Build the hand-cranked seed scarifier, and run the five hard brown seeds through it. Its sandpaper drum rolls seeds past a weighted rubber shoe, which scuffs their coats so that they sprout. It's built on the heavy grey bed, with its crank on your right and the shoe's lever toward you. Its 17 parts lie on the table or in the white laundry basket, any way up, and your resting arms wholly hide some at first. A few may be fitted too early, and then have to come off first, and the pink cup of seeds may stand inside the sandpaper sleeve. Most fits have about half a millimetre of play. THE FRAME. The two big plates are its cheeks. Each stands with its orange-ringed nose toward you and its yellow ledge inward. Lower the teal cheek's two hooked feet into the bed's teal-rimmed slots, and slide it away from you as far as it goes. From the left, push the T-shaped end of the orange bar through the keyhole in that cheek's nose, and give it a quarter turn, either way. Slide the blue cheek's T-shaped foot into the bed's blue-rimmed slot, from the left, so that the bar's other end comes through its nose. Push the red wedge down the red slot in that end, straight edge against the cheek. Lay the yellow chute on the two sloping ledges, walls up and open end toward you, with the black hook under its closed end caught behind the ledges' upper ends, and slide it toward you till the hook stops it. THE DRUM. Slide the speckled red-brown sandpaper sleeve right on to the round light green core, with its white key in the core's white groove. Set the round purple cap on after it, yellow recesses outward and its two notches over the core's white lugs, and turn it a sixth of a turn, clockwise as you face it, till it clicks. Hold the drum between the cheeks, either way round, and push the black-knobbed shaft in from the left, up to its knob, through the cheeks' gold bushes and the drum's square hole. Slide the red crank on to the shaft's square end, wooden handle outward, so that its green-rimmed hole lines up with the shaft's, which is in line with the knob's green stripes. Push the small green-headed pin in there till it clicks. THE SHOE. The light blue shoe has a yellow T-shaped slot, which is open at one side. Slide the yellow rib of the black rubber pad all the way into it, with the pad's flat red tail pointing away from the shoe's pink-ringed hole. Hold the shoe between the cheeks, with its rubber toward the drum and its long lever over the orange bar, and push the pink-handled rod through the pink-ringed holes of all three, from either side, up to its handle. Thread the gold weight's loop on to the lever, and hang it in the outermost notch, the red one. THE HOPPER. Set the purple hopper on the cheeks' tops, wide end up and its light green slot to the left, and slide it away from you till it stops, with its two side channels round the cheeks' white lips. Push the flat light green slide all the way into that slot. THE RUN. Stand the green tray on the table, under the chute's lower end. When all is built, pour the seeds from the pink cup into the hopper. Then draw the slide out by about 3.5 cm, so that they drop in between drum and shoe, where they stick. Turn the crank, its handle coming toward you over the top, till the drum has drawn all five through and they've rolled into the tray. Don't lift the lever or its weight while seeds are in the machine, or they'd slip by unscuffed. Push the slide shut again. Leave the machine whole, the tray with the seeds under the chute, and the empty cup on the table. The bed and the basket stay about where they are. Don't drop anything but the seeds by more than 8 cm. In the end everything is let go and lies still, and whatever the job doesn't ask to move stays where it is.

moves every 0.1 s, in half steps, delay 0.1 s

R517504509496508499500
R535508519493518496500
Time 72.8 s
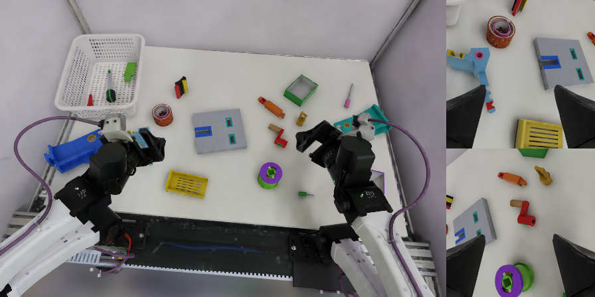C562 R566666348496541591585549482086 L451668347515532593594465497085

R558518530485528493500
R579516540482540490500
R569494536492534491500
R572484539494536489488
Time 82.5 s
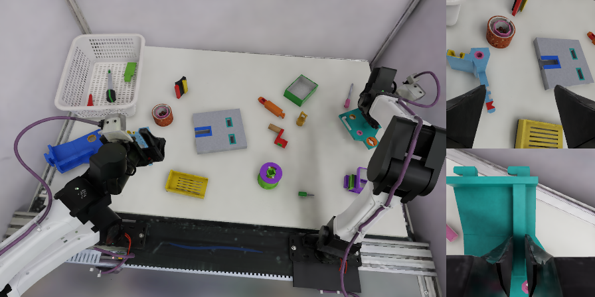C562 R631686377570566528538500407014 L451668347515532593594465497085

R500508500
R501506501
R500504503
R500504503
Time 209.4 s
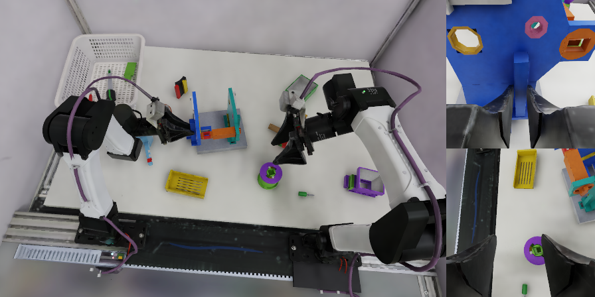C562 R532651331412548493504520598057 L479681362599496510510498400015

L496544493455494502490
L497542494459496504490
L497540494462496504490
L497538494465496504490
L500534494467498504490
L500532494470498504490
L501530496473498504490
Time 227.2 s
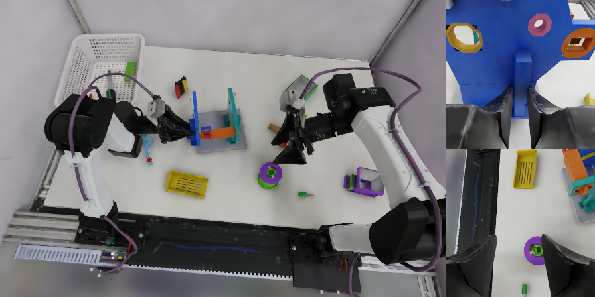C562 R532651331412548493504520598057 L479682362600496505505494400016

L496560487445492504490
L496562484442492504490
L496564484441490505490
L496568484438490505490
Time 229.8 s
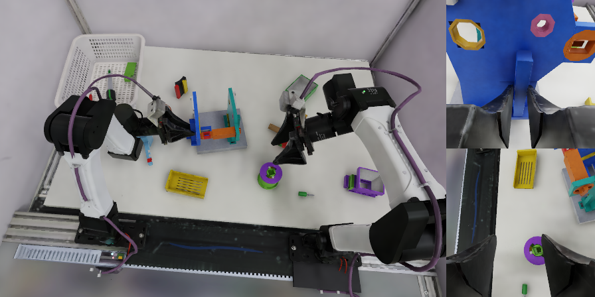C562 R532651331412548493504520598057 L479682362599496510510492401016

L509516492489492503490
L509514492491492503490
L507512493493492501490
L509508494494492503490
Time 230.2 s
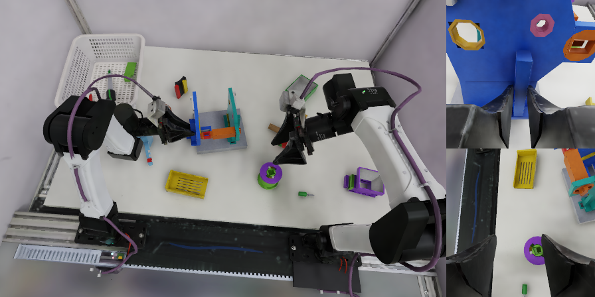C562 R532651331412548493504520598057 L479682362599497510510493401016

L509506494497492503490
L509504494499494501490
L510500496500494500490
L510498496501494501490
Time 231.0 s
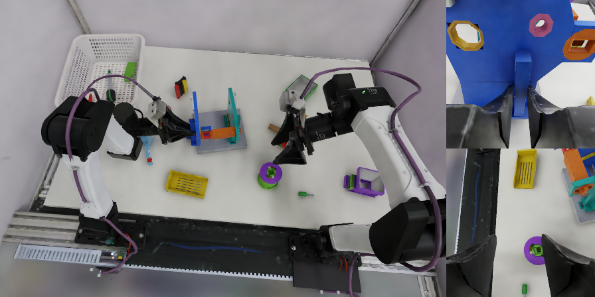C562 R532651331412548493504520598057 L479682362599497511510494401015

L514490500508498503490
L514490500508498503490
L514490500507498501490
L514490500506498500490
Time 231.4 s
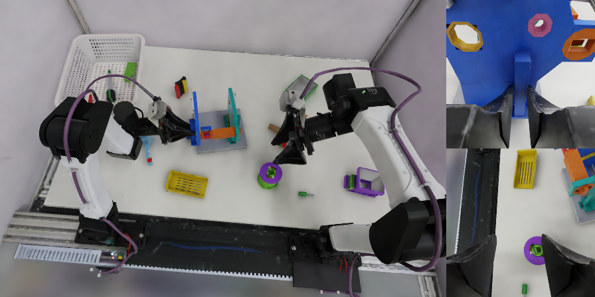C562 R532651331412548493504520598057 L480682362599499510510496401015

L514490500
L514490500506498500490
L514490500
L513490502
L514490500506498500490
L513488502506498500490
L514490500
L514490500
L514490500
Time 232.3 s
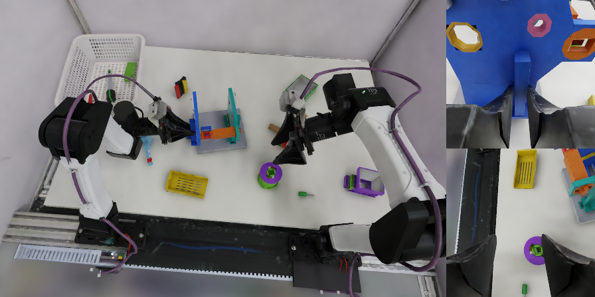C562 R532651331412548493504520598057 L480682362599499510510496401015

L514490500
L513490502
L511492503506502500490
L508494503503502500490
L508496503501504499490
L508500503
L507502501499504499490
L507506501494504497490
L506508500493502499490
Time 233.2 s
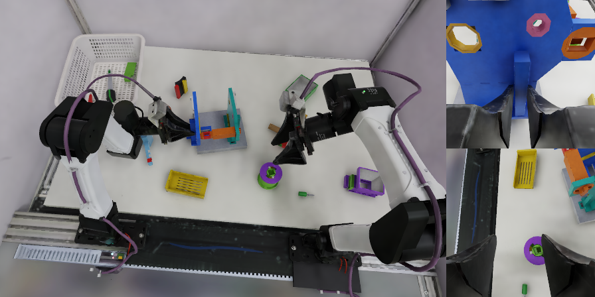C562 R532651331412548493504520598057 L479682362600498508508497400015

L506510500490502498490
L506512500487500498490
L504514499486500500490
L506516497483500500490
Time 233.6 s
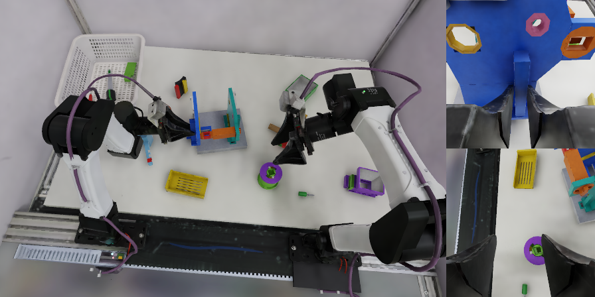C562 R532651331412548493504520598057 L479682362600497507507497400015

L506518497479498501490
L506522497477498500490
L504524496476498501490
L504526496473498501490
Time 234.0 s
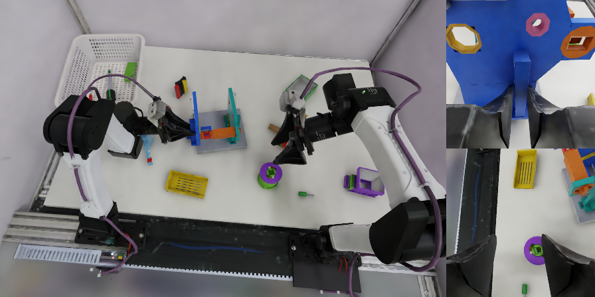C562 R532651331412548493504520598057 L479682362600497507506497400015

L503530494470498501490
L503532494467498501490
L503534494466498503490
L503536492463498502490
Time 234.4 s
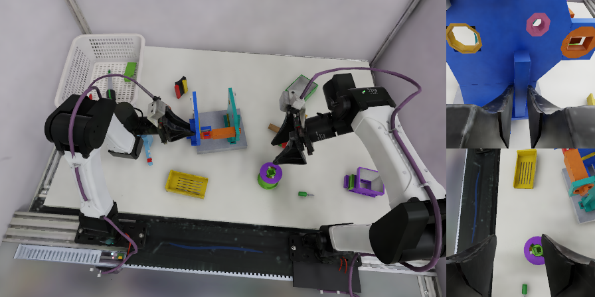C562 R532651331412548493504520598057 L479682362600496506506497400015

L503540492460498502490
L503542492458498502490
L502544490456496504490
L502548490453496504490
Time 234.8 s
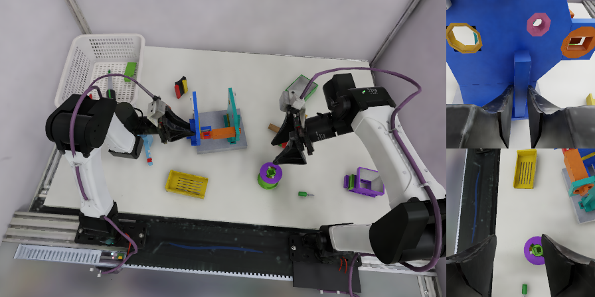C562 R532651331412548493504520598057 L479682362600496506505496400015

L502550490450494504490
L502552490448494504490
L500556489446492505490
L502558487445492504490
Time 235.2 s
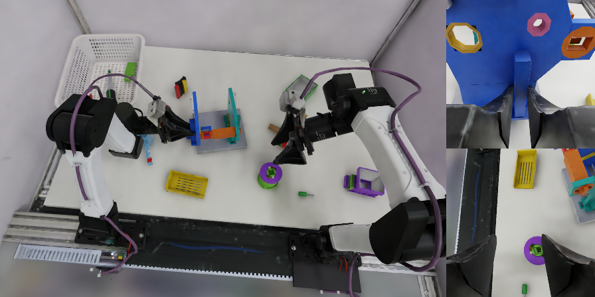C562 R532651331412548493504520598057 L480682362600496506505495400016

L500560486442492504490
L500562486439490504490
L500564486441490505490
L500566486439490504490
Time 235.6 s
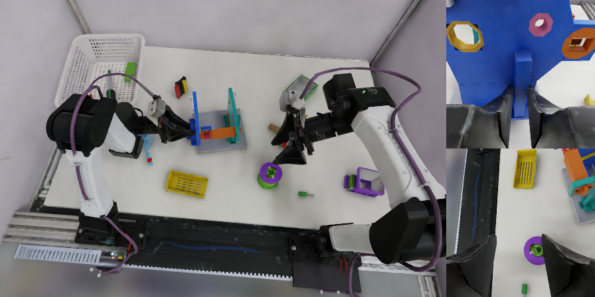C562 R532651331412548493504520598057 L480682362600496506505493400016

L502564484443488505490
L503562483446488505490
L503556483452486505490
L506556483453486504490
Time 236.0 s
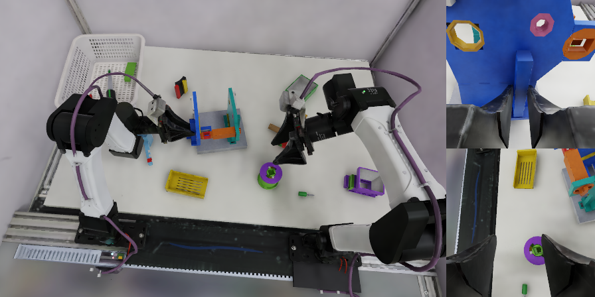C562 R532651331412548493504520598057 L480682362600496506505492400016

L506554483455486505490
L506550483458486505490
L504548484460486505490
L506546486463488505490
L506544486466488505490
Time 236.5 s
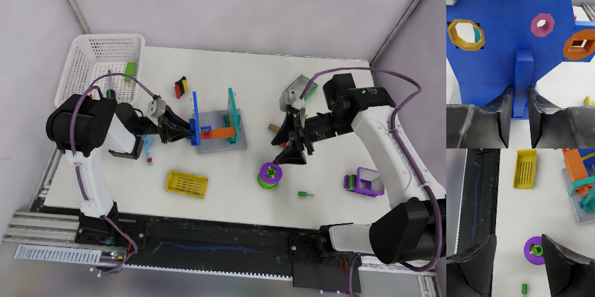C562 R532651331412548493504520598057 L480682362600496507507492401016

L506540486469490505490
L507538487472490505490
L507536487473490504490
L507532487476490504490
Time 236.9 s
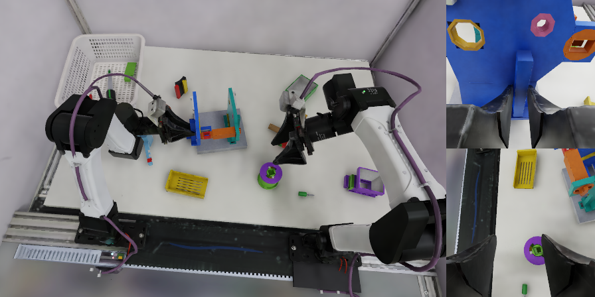C562 R532651331412548493504520598057 L480682362600496508507492401016

L507530490479490504490
L507528490480490503490
L507524490482492504490
L507522490484492504490
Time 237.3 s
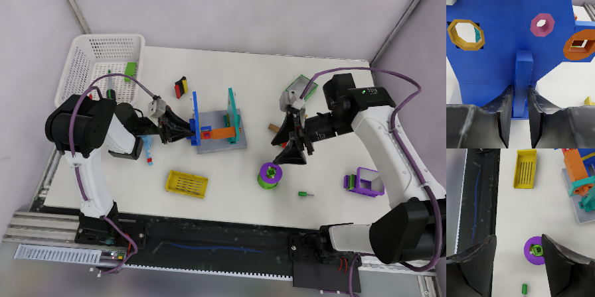C562 R532651331412548493504520598057 L480682362600496508508492401016

L509520492487494504490
L507518493489494503490
L507516493490496501490
L507516493489496503490
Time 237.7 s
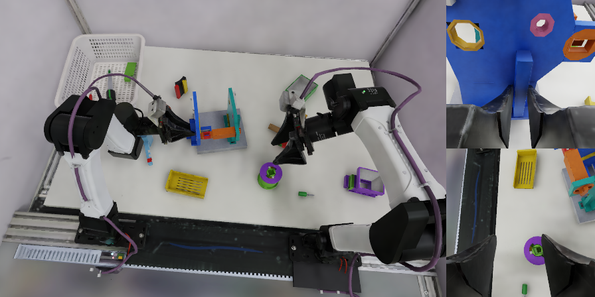C562 R532651331412548493504520598057 L480682362600497508508493401016

L507516493489496503490
L507516493489496503490
L507516493489496503490
L507516493489494503490
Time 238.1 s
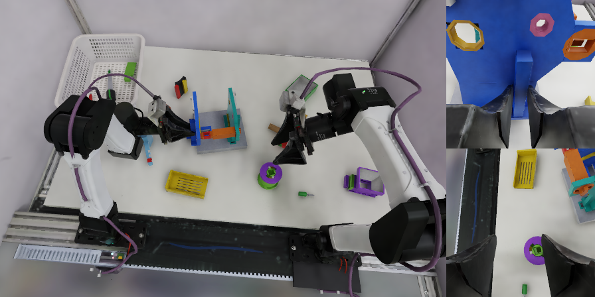C562 R532651331412548493504520598057 L480682362600497508508493401016

L507516493489494503490
L507516493489494503490
L507516493489494503490
L507516493489494503490
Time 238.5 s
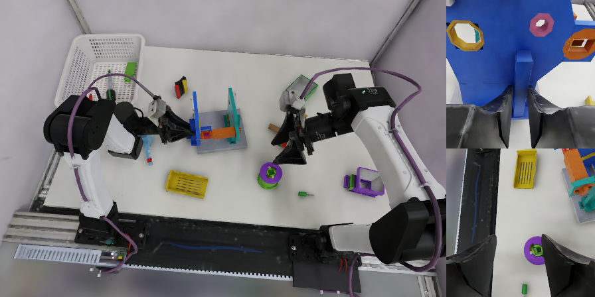C562 R532651331412548493504520598057 L480682362600497508508493401016

L507516493489494503490
L507516493487494501490
L507516493487494501490
L507516493487494501490
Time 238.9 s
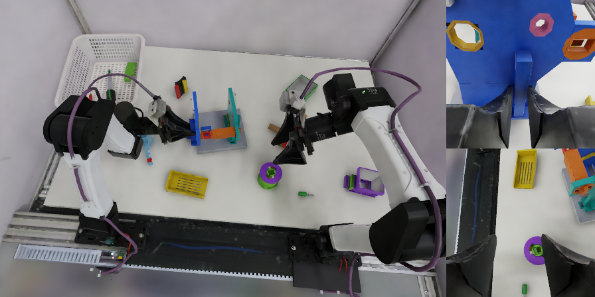C562 R532651331412548493504520598057 L480682362600497508508493401016

L503508497494496500490
L497500503500498500490
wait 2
L499500501500498500514
L499500501500498500508
L499500501500498500507
L499494501
L497490500507500499500
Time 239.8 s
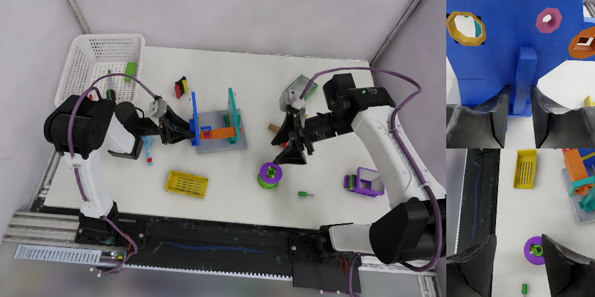C562 R532651331412548493504520598057 L480684362600498509509489401024

L499490499507502499500
L499490499507502499500
L500494497507500501500
L500498497506500506500
L500504497504498510500
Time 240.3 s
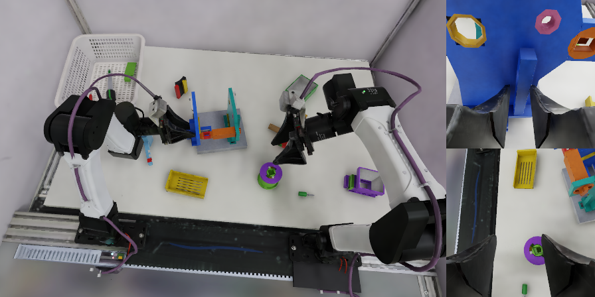C562 R532651331412548493504520598057 L480684362600498509509491401024

L499508496506498514500
L499514496506498517500
L499526493503496520500
L499532493503496523500
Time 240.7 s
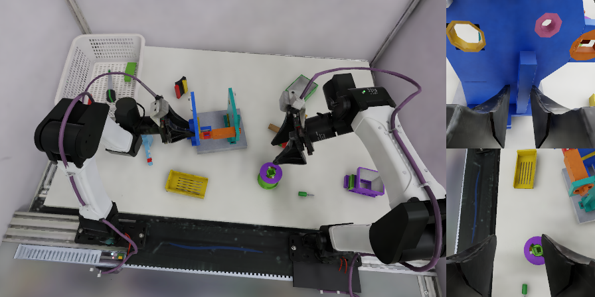C562 R532651331412548493504520598057 L480684363599504511511494401024

L499532496501496524500
L497524497503496520500
L496520499504496518500
L496522496504496518500
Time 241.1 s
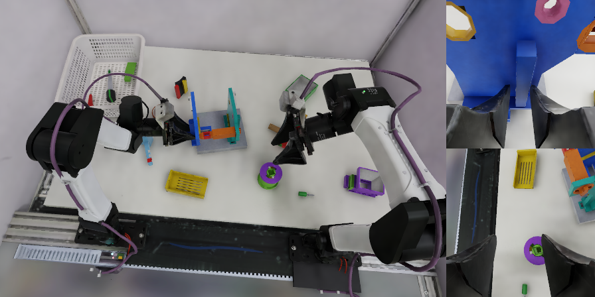C562 R532651331412548493504520598057 L479688362598514514515496401024

L497514497504498516500
L499508499507500516500
L500506500507500516500
L499502499507500510500
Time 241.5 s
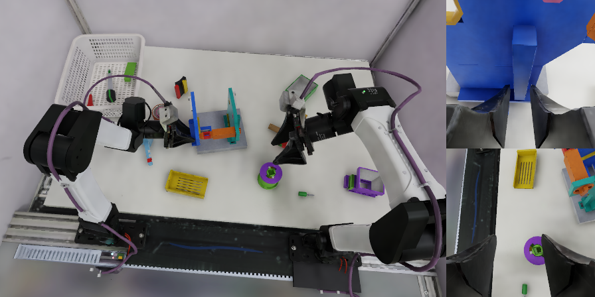C562 R532651331412548493504520598057 L479692362596522516517497401024

L500498497506502506500
L499494499
L500490497
L501488499
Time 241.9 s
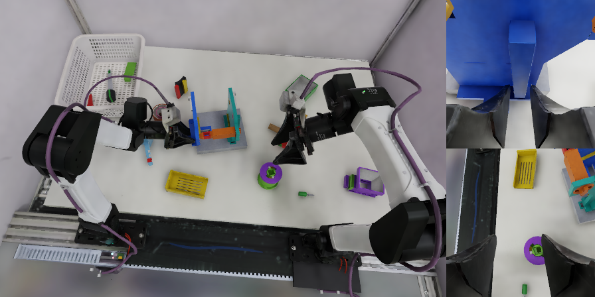C562 R532651331412548493504520598057 L479693362596525516517498401024

L501488499
L500488500
L500490500
L501492499
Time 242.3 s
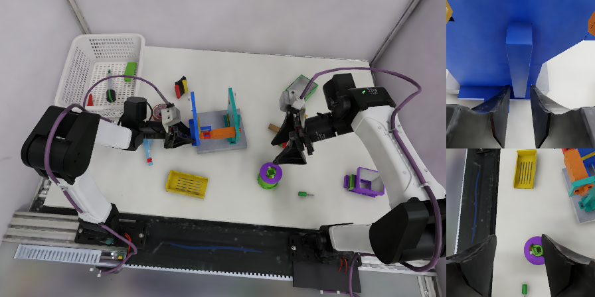C562 R532651331412548493504520598057 L479692362596525516517500401024

L503496497
L503498497
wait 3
L503500497497502497500
L503500497
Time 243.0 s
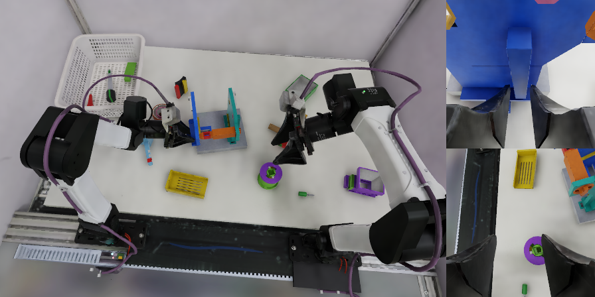C562 R532651331412548493504520598057 L479691362596524516516500401024

hold
L503500500499500499476
L501502501499500499476
L501502501499500499485
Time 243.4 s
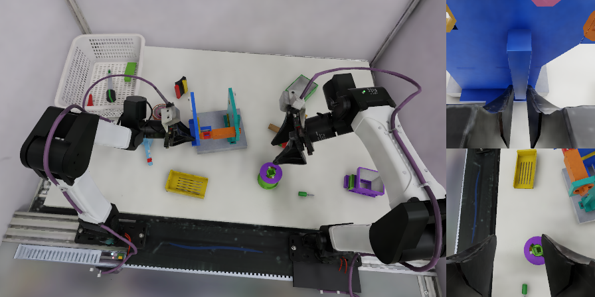C562 R532651331412548493504520598057 L479691362596524515516500401014

L503502500499500499486
L501502499499500499486
hold
L506502500
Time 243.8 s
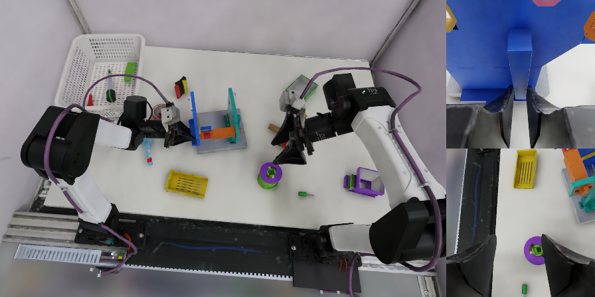C562 R532651331412548493504520598057 L479691362596523515516500401014

L508502500
L514502500
L518502502
L518502502
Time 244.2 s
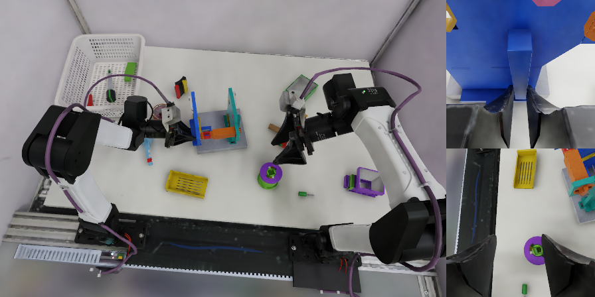C562 R532651331412548493504520598057 L481691362596523515515500401014

L518500502
L513502502
L510502502
L506502500
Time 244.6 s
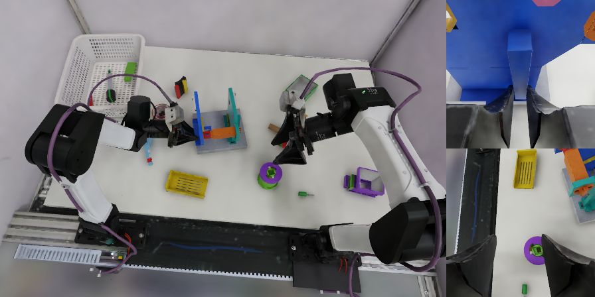C562 R532651331412548493504520598057 L482691362596523515515500401014

L504502499
L503502500
L503502500
hold
hold
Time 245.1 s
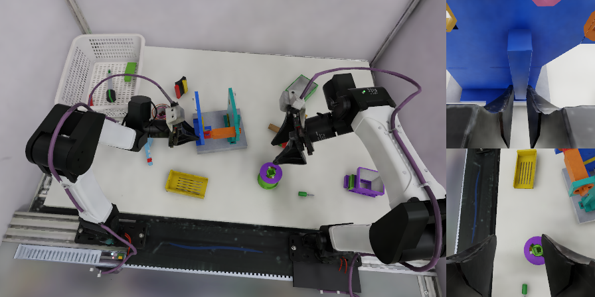C562 R532651331412548493504520598057 L483691362596523515516500401014

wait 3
L503502500
L506502500
L510502502
L513502502
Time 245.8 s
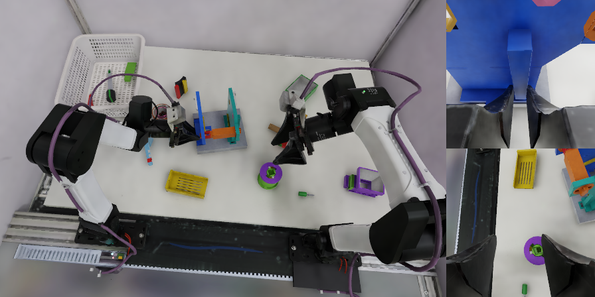C562 R532651331412548493504520598057 L484691363596523515516500401014

L514502503
L514502503
L510502502
L504502501
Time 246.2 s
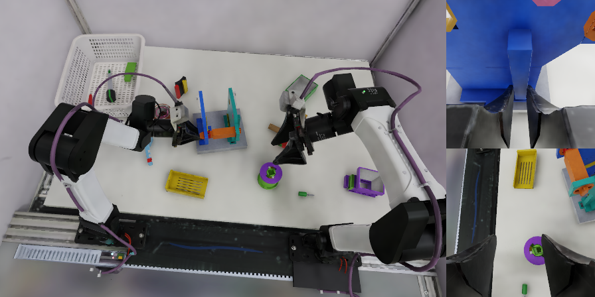C562 R532651331412548493504520598057 L486691363596523515515500401014

hold
hold
hold
hold
L504504501
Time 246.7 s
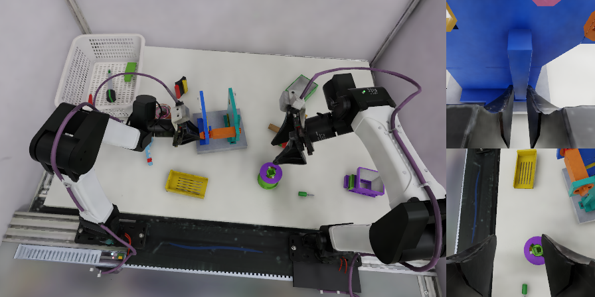C562 R532651331412548493504520598057 L486691363596523515516500401014

L507504501
L510504502
L513504502
L514502503
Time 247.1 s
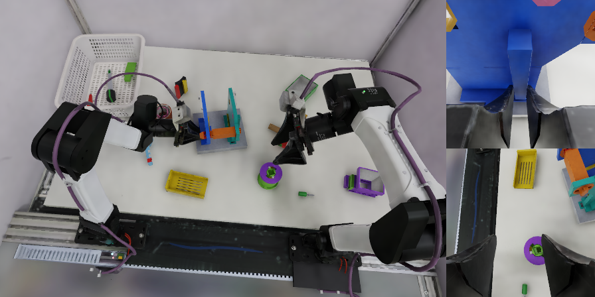C562 R532651331412548493504520598057 L487691363596523515515500401014

L517502503
L511502503
L504502501
L504502501
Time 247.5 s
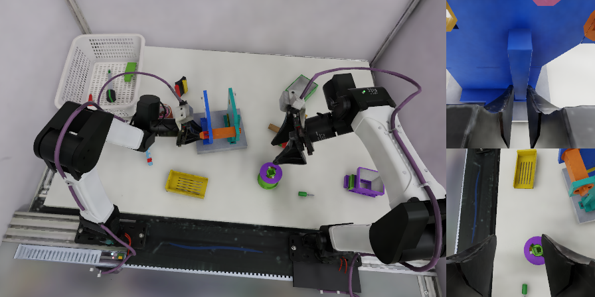C562 R532651331412548493504520598057 L489691363596523515515500401014

L504502501
L504502501
L504502501
L504502501
L504502501
L504502501
L504502501
L504502501
L504502501
L504502501
L504502501
L504502501
L504502501
L507502501500498500490
L507502501
L507502501
L507502501500498500520
